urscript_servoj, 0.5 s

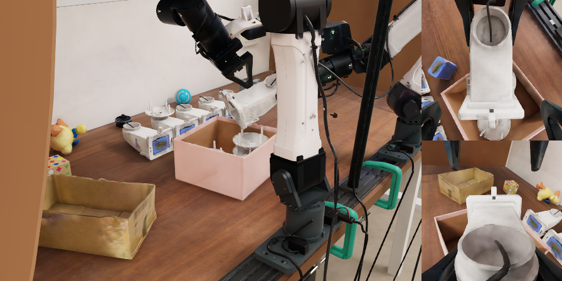R joints 37 63 19 30 -24 -17, 227 8 196, 47 85 -22, 88 -44 17, 56. L joints -11 96 93 -89 36 110, 262 98 246, -14 -58 -80, -89 44 -16, 93. Camera -289 807 480, 61 -69 -40, -75 -66 -1
servoj([0.6543, 1.1010, 0.3241, 0.5159, -0.4124, -0.2885]) # right
rq_move(102) # right
servoj([-0.1913, 1.6738, 1.6178, -1.5556, 0.6323, 1.9125]) # left
rq_move(1) # left

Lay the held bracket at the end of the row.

rq_move(214) # right
servoj([-0.1995, 1.6658, 1.5988, -1.5447, 0.6397, 1.9082]) # left
rq_move(0) # left
